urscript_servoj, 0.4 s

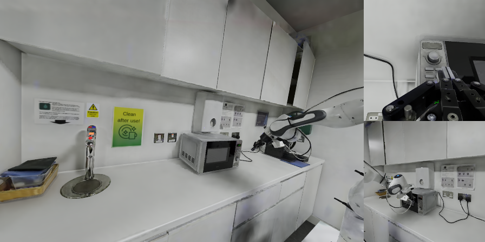R joints 2 -21 -14 -143 14 154 -27, 540 -96 208, 56 6 -83, -7 100 3, 0. Camera -21 912 461, 85 -51 -9, -50 -86 11
servoj([0.0415, -0.3713, -0.2519, -2.4934, 0.2425, 2.6826, -0.4759])
rq_move(254)

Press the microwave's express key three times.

servoj([0.0338, -0.3722, -0.1985, -2.5515, 0.2676, 2.9553, -0.3902])
